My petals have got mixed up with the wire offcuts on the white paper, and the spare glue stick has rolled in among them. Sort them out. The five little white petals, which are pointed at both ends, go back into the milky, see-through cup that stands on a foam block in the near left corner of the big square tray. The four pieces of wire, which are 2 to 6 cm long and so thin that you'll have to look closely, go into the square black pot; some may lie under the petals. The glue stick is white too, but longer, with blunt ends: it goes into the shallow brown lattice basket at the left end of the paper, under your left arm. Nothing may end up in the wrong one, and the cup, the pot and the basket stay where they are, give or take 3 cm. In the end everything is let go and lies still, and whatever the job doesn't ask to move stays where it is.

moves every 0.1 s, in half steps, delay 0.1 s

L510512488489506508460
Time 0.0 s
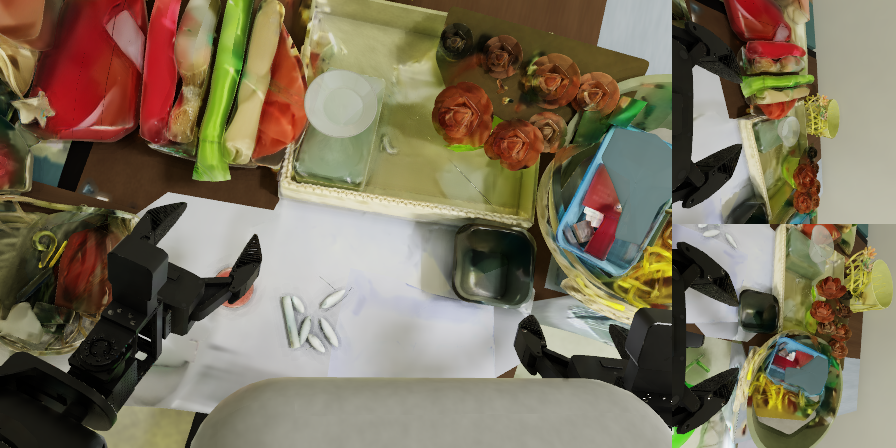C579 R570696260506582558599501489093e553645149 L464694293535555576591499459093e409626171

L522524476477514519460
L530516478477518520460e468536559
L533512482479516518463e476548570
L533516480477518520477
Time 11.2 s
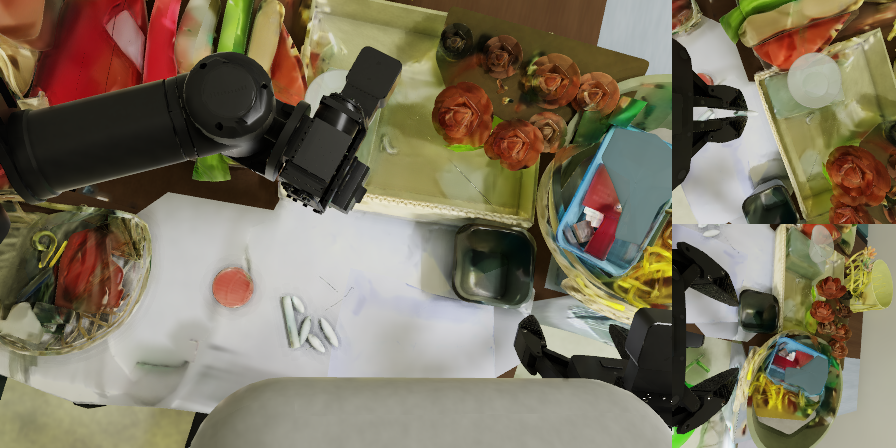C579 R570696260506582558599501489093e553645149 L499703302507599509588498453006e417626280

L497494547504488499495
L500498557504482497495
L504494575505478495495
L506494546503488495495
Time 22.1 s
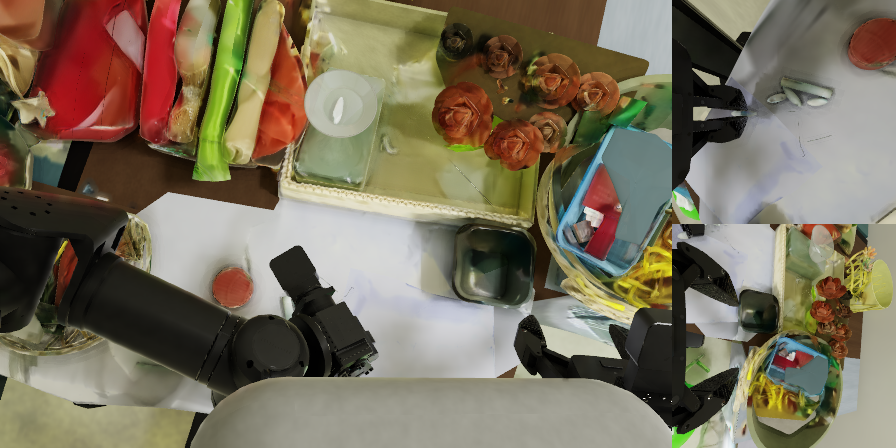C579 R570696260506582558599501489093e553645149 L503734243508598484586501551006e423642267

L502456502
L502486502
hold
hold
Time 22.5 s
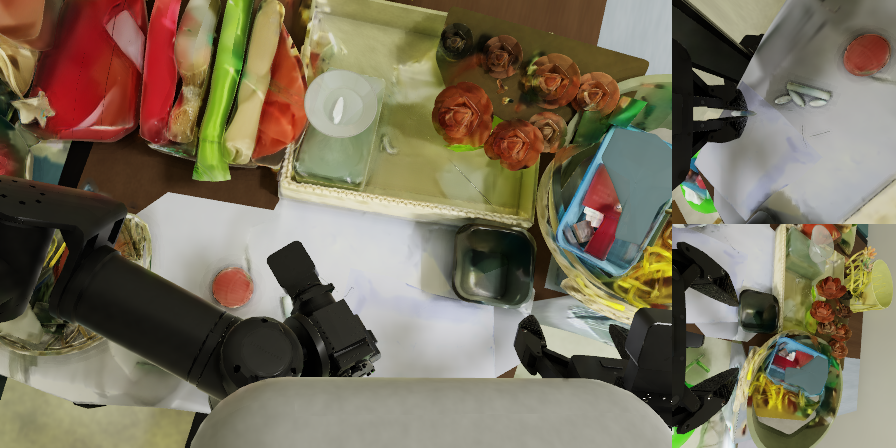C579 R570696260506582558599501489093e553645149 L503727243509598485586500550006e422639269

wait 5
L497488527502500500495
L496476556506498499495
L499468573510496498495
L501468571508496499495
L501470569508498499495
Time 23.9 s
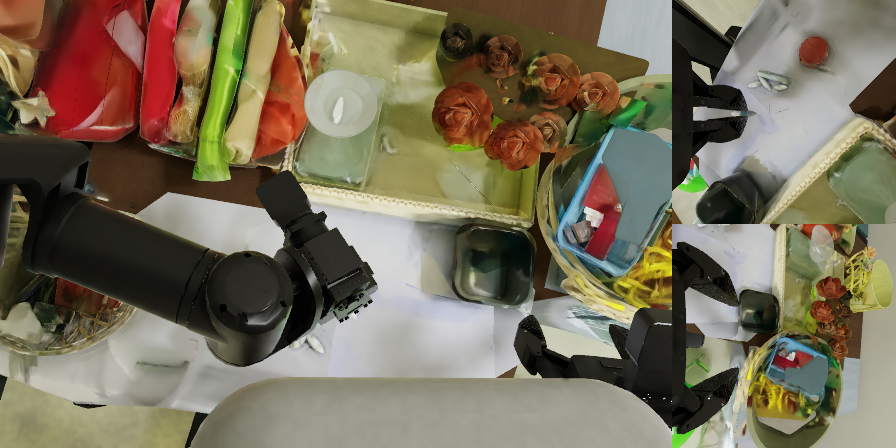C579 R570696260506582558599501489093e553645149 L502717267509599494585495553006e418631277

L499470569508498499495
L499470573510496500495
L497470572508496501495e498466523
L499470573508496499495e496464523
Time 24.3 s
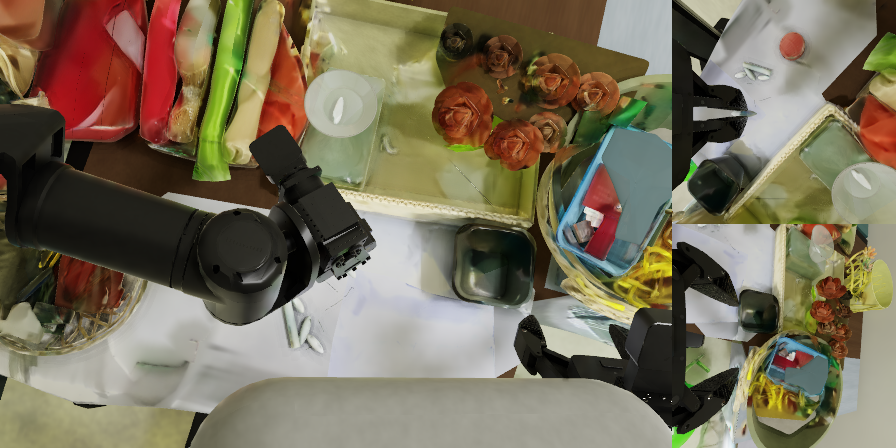C579 R570696260506582558599501489093e553645149 L502711280509600499584492554006e416626280

L498470578510496500495
L497472574508496501495
L498476576508496499495
L496480578510496500495
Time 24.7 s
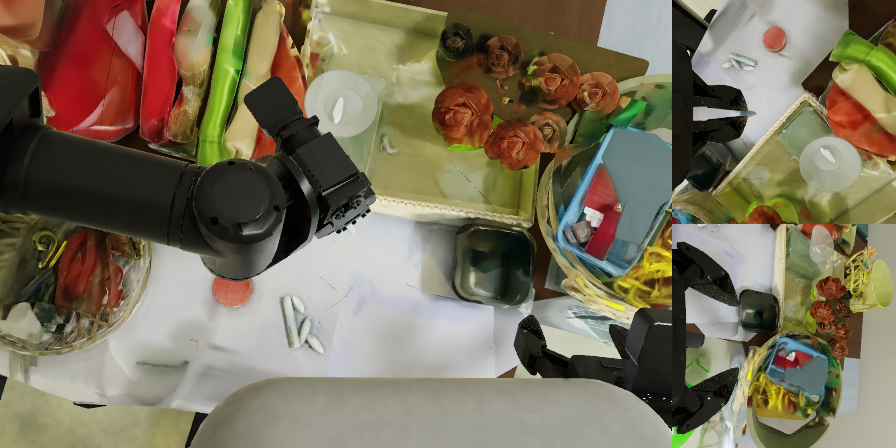C579 R570696260506582558599501489093e553645149 L501706292509599504583490555006e416620283

L498482578510496500495
L498486576508498499495
L498490578508496499495
L497494580508496501495e509480515
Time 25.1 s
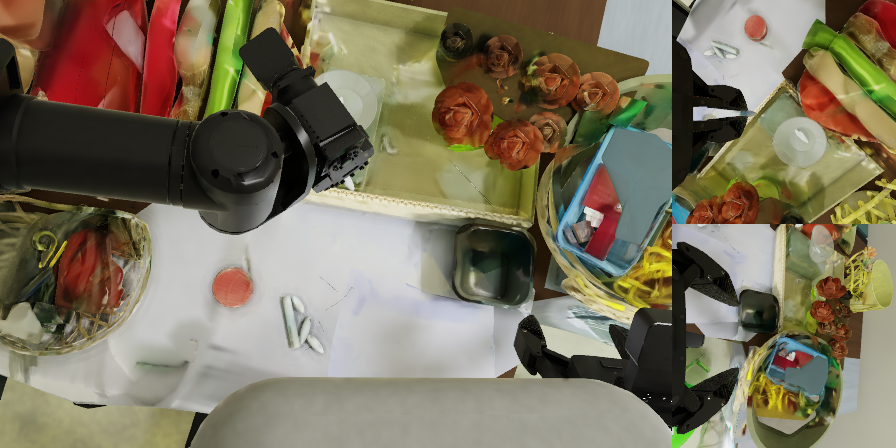C579 R570696260506582558599501489093e553645149 L500702309509599511582486556006e415616285

L498494578508496501495e513480514
L498496578508496501495
L500498575508498499495
L500520565
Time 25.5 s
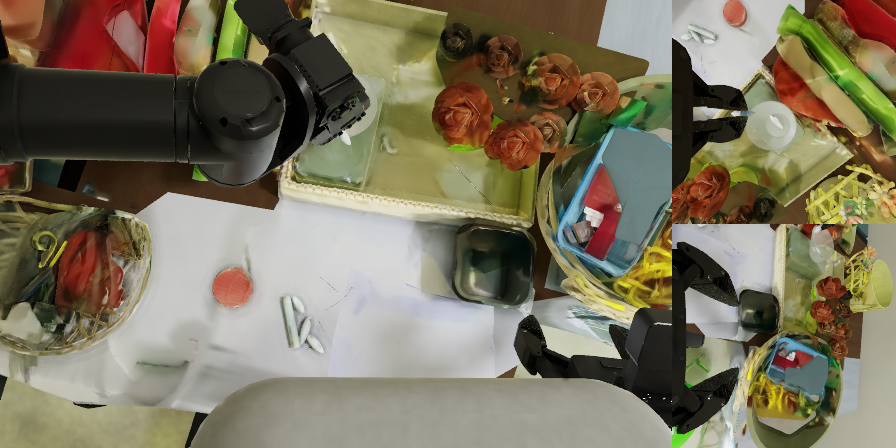C579 R570696260506582558599501489093e553645149 L500701324509598516581483557006e417613288

L500544555
L497550539
L497548519
L501546504
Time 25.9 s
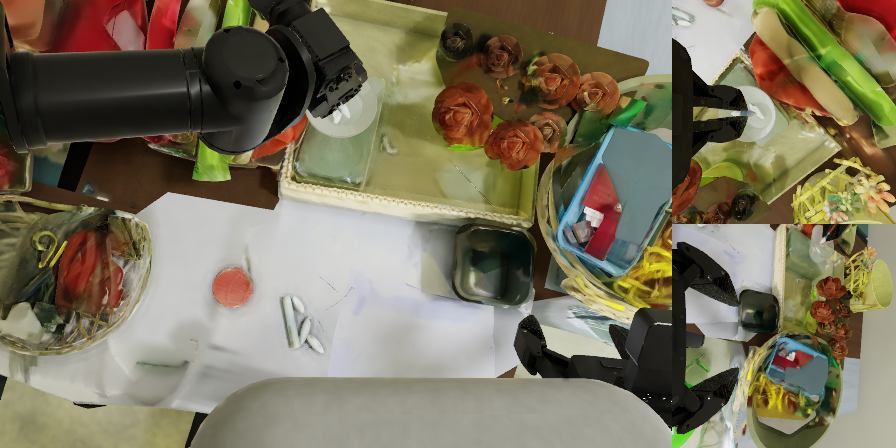C579 R570696260506582558599501489093e553645149 L499708335510598518580481557006e421615288

L501538496498500500514
L501524496498500502513
L502512498500500500510
L502506498
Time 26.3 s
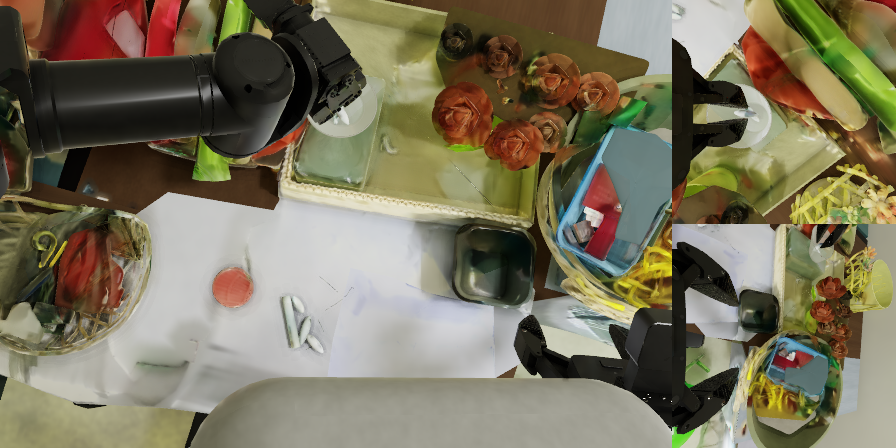C579 R570696260506582558599501489093e553645149 L499714335509598518580482557016e423617288

L497484494
L497462493
L496424491500500500507
L495400487500500500507
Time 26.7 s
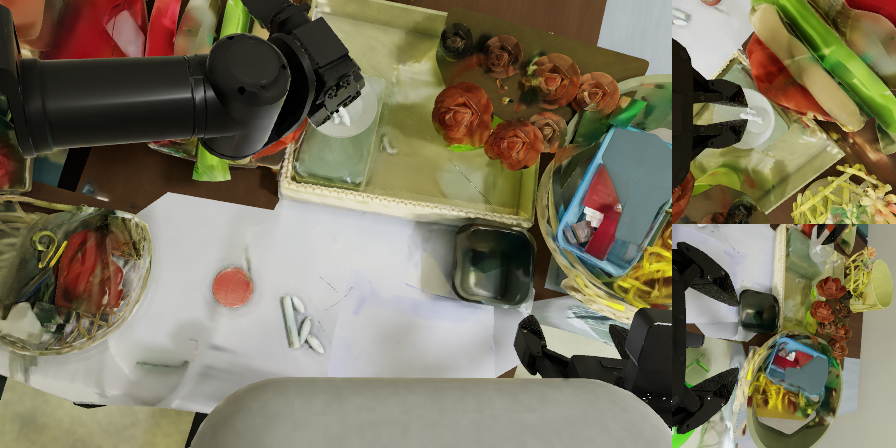C579 R570696260506582558599501489093e553645149 L498709333508598517580483557018e420615288

L497388486502500498505
L497390484
L499434492
L504478501
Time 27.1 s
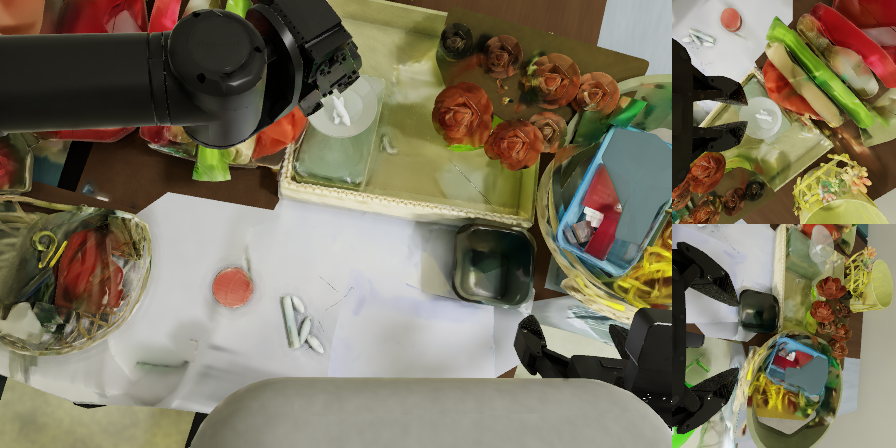C579 R570696260506582558599501489093e553645149 L497689330508598517580483557024e414608289

hold
hold
L500520480e499510496
L499566431492500499500e497534484
L496624358480498500500e494564469
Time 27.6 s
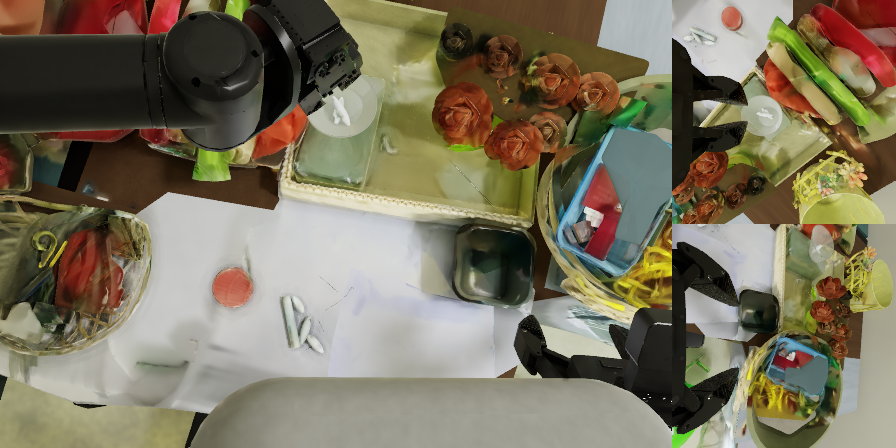C579 R570696260506582558599501489093e553645149 L497690327509598518580482558024e413609287

L488656295471496499500e491584453
L485652244469498498500e488592437
L480626227467496498500e484590428
L476590240469496498500e484578426
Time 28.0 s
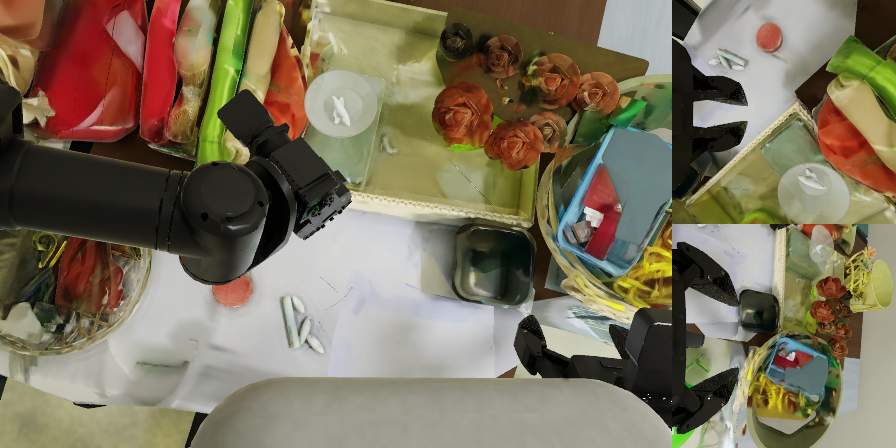C579 R570696260506582558599501489093e553645149 L494718287510599501577491563024e411624278

L479554288475496497500e486558435
L487526362482496499500e490534457
L498508443492498499500e497514482
L504500487
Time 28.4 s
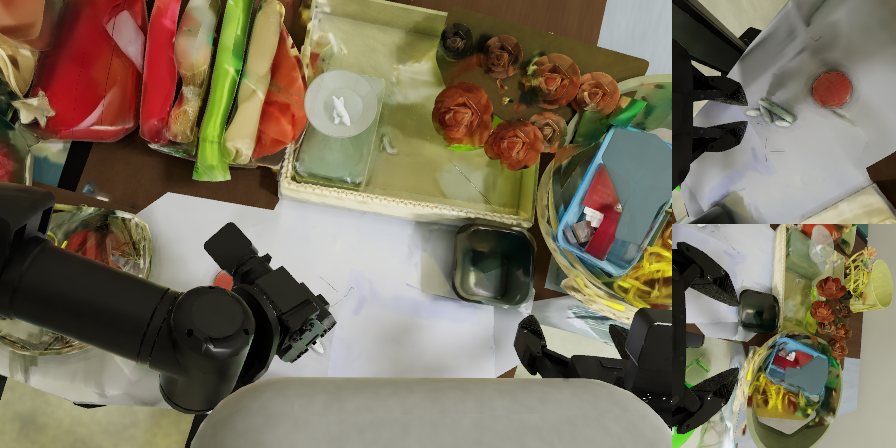C579 R570696260506582558599501489093e553645149 L490728252511598487575501567024e409634268

hold
hold
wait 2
L502526500
L502552500
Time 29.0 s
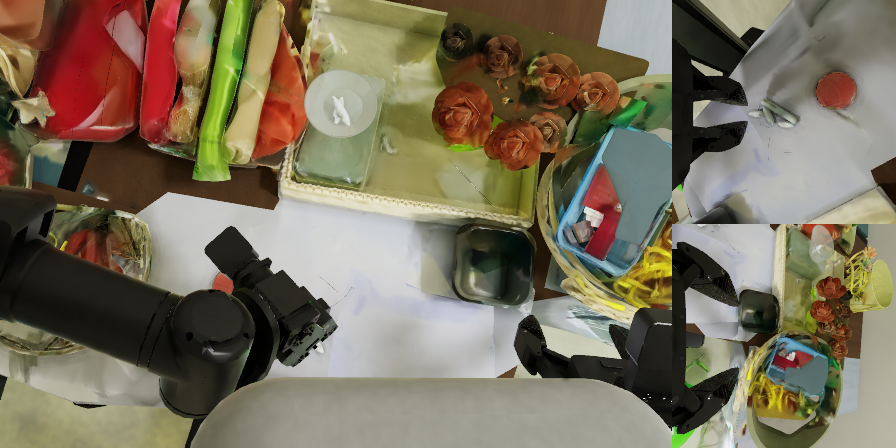C579 R570696260506582558599501489093e553645149 L491728251512598486575500567024e409635267

L500548500
L500530500
L502518502
L500514502
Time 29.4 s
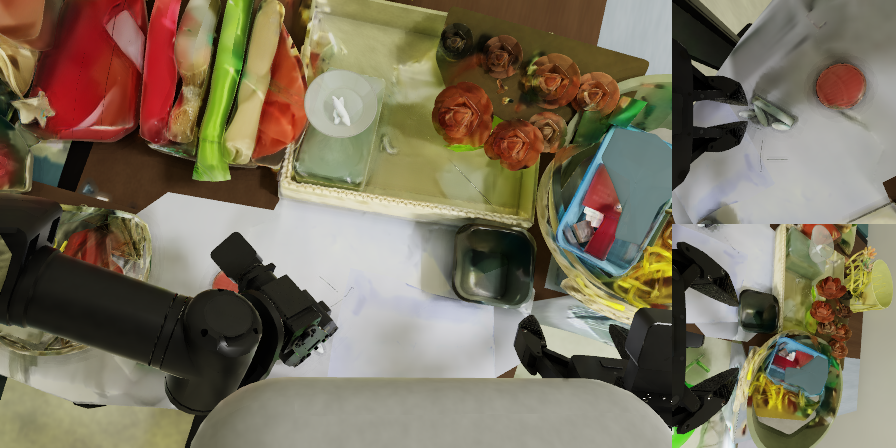C579 R570696260506582558599501489093e553645149 L491736251512598486575500566024e410637265

L502506502502500500477
L502502502502500500477
L502500500500502500485
L502500498500502500493
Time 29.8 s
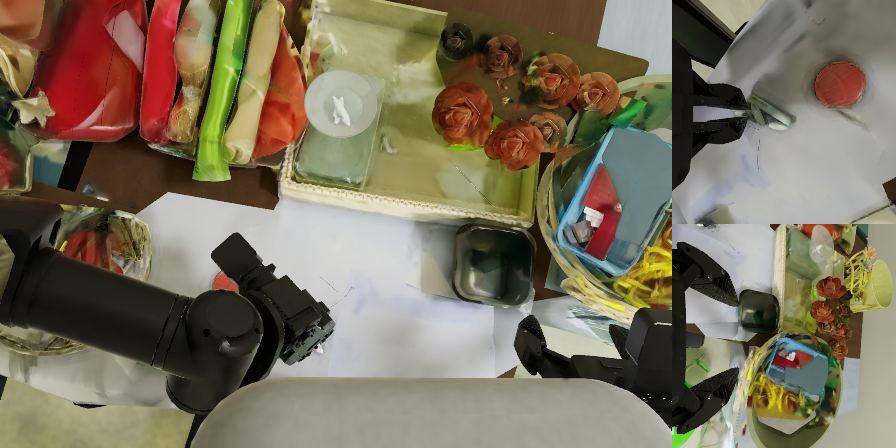C579 R570696260506582558599501489093e553645149 L491738251512598487575500566009e411637265

L502500500500500500493
L502500502500500500493
L502484502
L500468502
L500446502
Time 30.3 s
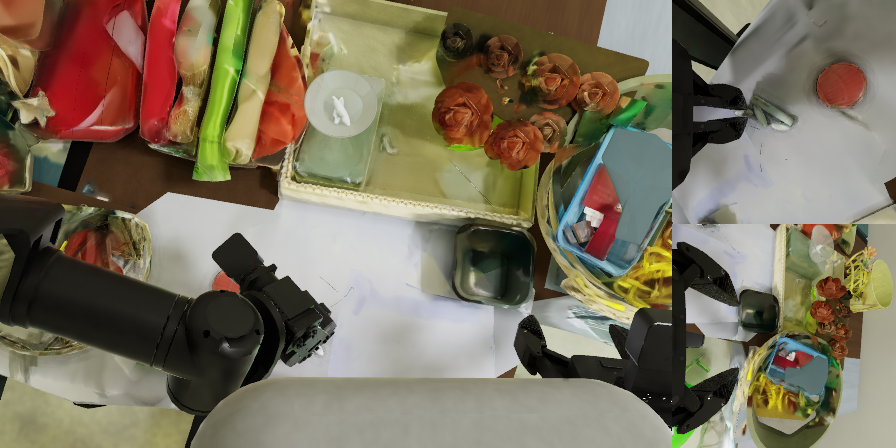C579 R570696260506582558599501489093e553645149 L491736251512598487575500566008e411637266

L498432500
L502456502
L502486502
hold
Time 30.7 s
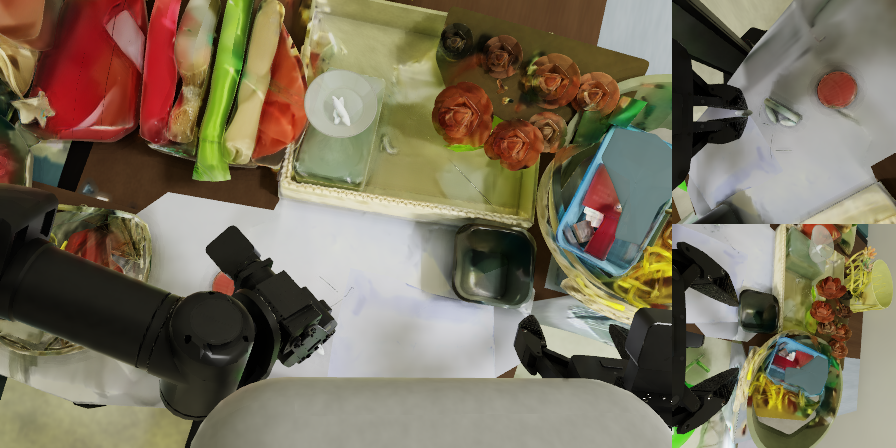C579 R570696260506582558599501489093e553645149 L491727251512598487575500566008e409634268

hold
L501486528504502499493
L506474554506504501493
L510470565508504501493
L510468567510504500493
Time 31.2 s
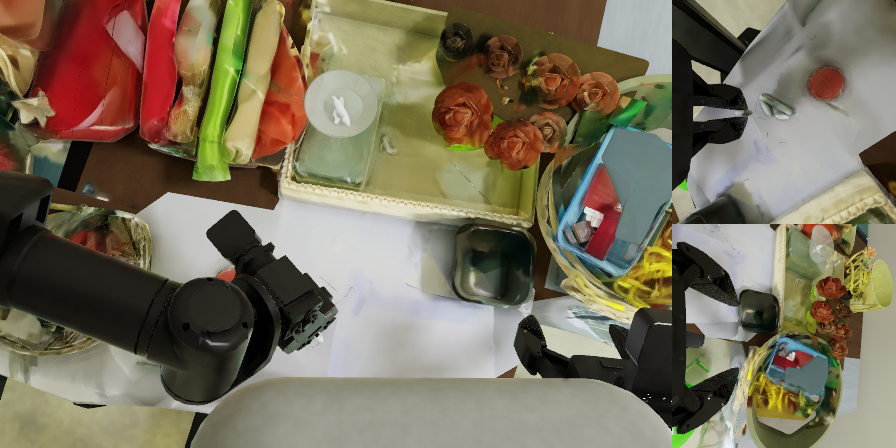C579 R570696260506582558599501489093e553645149 L491724255511599488576499565008e409632270

L509468568510506500493
L510470565510506500493
L509470568508504501493
L509468570508504501493
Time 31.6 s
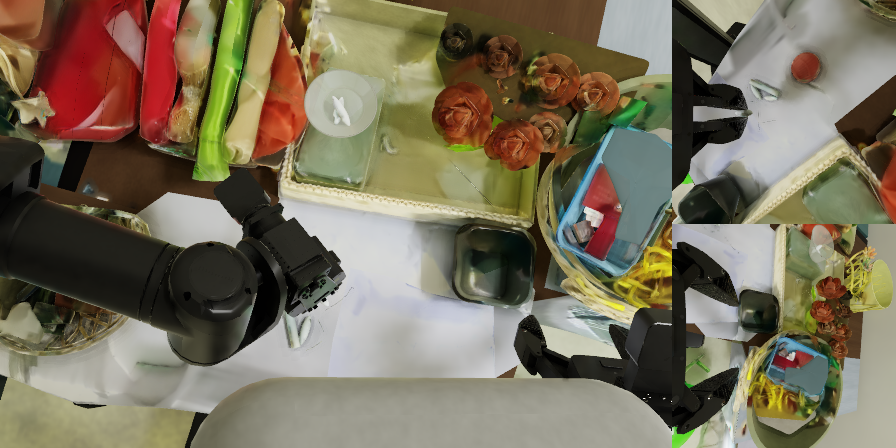C579 R570696260506582558599501489093e553645149 L493718268510599494579496561008e410628275

L507470570510504500493
L508470566510504500493
L507470568508504501493
L508470566508504501493
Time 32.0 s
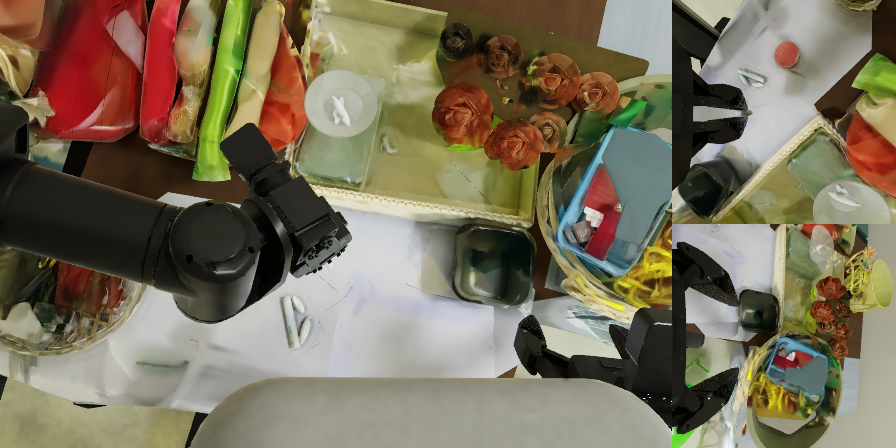C579 R570696260506582558599501489093e553645149 L495712280510600499581493558008e410623279

L507470570510504500493
L509470570508506501493
L507472568508504501493
L507478572510502500493
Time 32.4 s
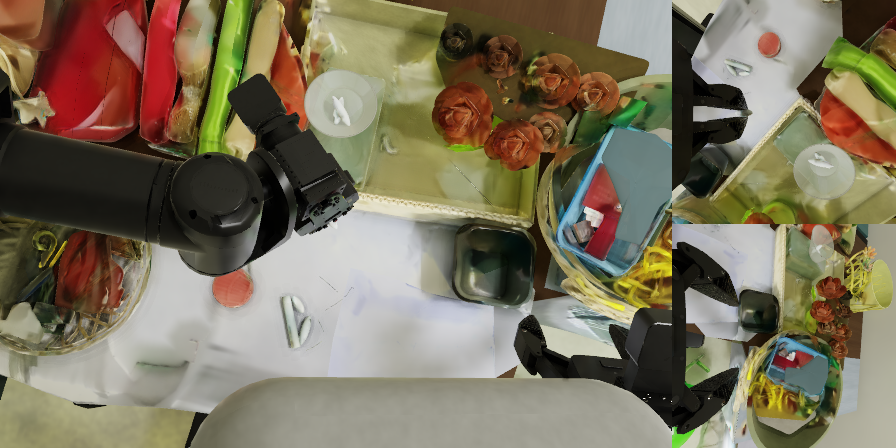C579 R570696260506582558599501489093e553645149 L497706293510599504584490554008e411618282

L507482572509504502493
L509484570508504501493
L511488571508504501493
L512494573508506501493
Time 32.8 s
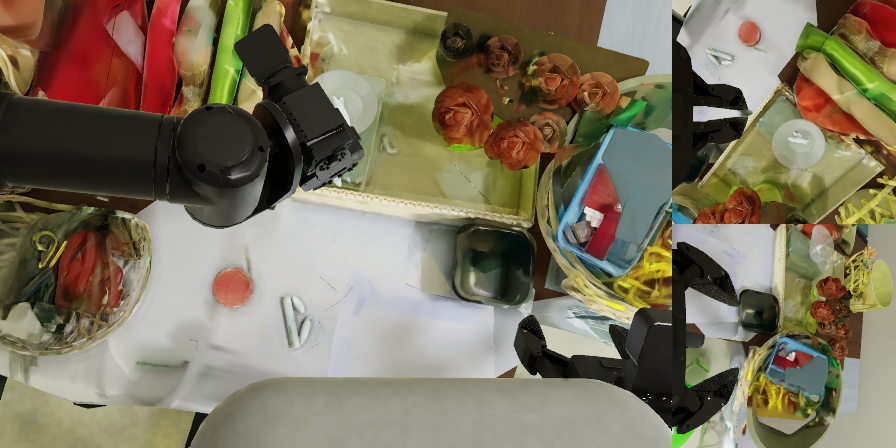C579 R570696260506582558599501489093e553645149 L498702308509599510586487550008e413614285

L511492571508504501493
L509494572508504501493
L512496573508504501493
L511496571508504501493
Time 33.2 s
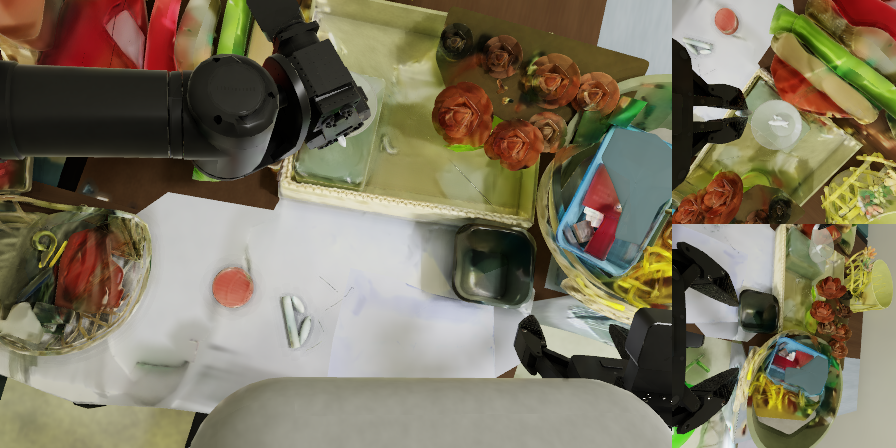C579 R570696260506582558599501489093e553645149 L500701322509598515588485545008e417613288

L511518561
L508540555
L503542540
L501542516
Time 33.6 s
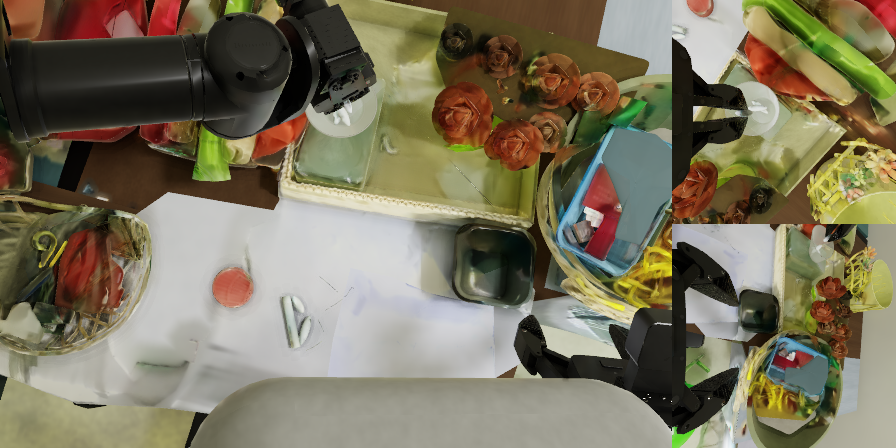C579 R570696260506582558599501489093e553645149 L502705334509598518589484543008e422613290

L500544502
L499538494498500500514
L499524496500500500511
L502512498500500500509
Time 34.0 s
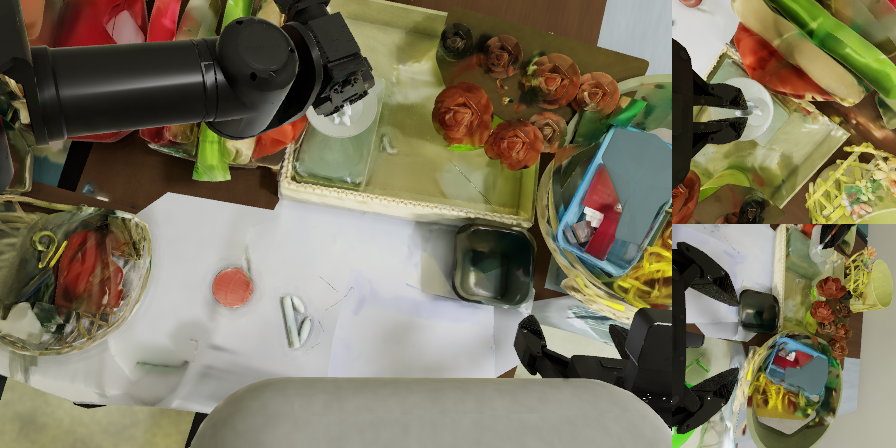C579 R570696260506582558599501489093e553645149 L502712336509598518588484544013e425615289

L502506498
L499482496
L496462491
L496428491502500498505
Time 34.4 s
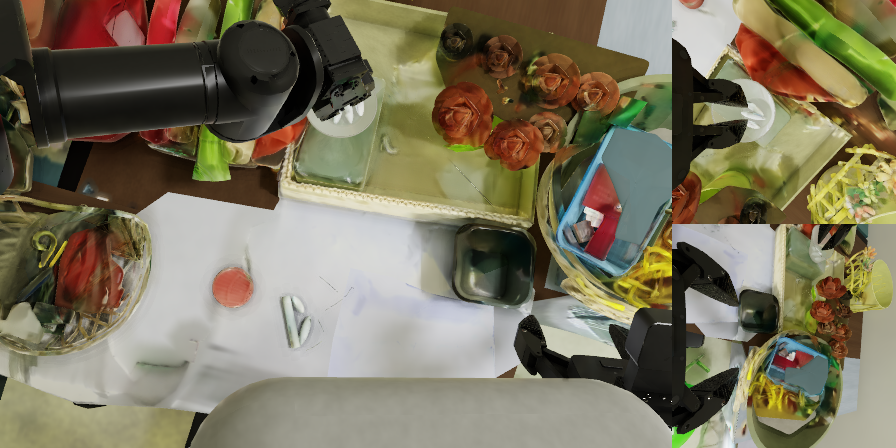C579 R570696260506582558599501489093e553645149 L502712335508598517589485544018e425615289

L494404487502500498505
L495394487
L495394485
L499436492
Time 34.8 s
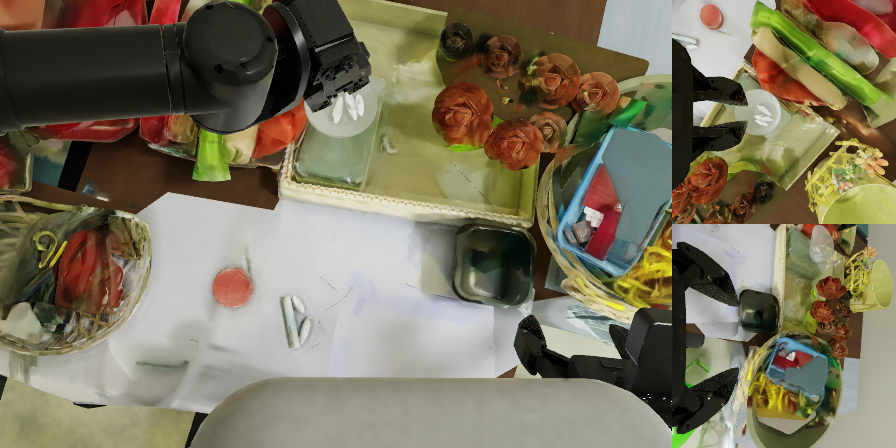C579 R570696260506582558599501489093e553645149 L499693331509598518588484544023e417609290

L502478502
hold
hold
hold
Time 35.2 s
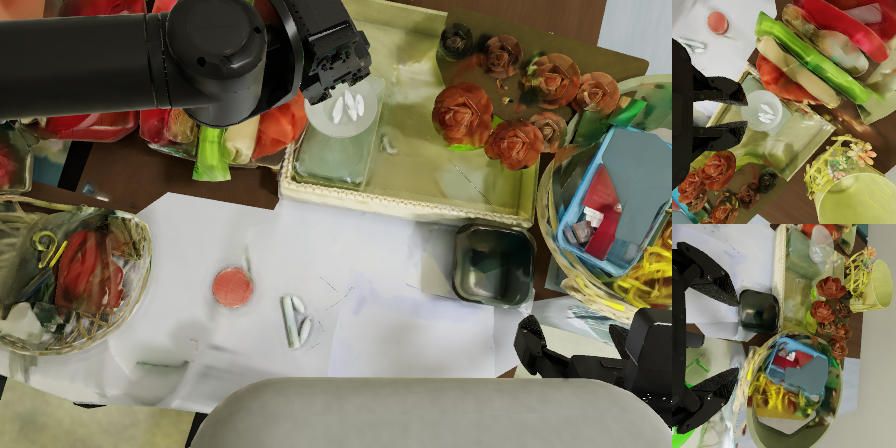C579 R570696260506582558599501489093e553645149 L500688331509598518588483544023e415606290

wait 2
L491528473497502505500e497510494
L466592405494510513500e488538480
L438658308488522521500e474566460
L424678221479530520500e463580442
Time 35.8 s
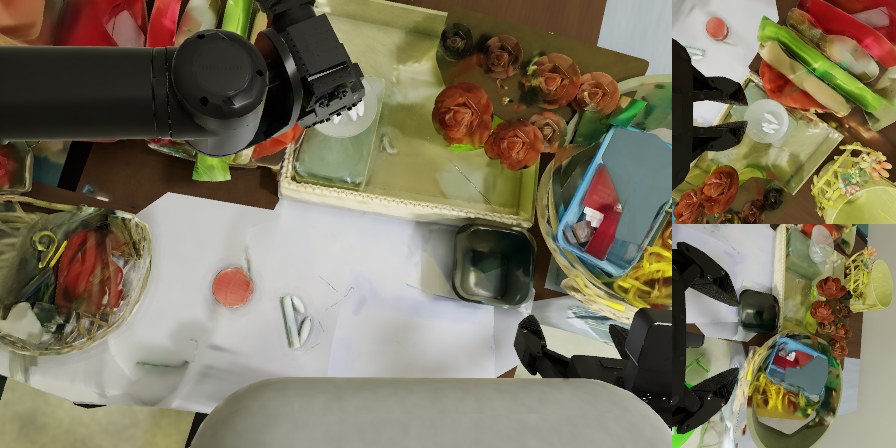C579 R570696260506582558599501489093e553645149 L495699320505598518591489540023e413610287

L452604310484520511500e476550460
L457568304480518504500e474542458
L460548298484516499500e468542451
L457544292476516502500e475538454
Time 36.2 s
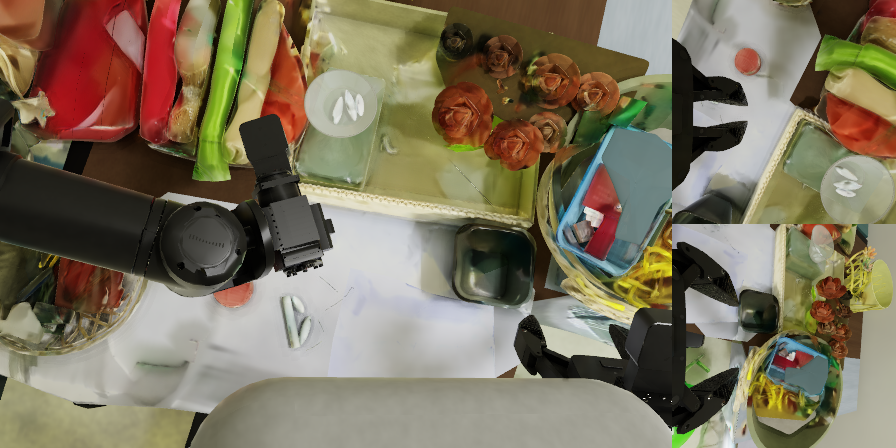C579 R570696260506582558599501489093e553645149 L485720278500600507596498527023e408621279

L484512412490506500500e488516480
L497500482
hold
hold
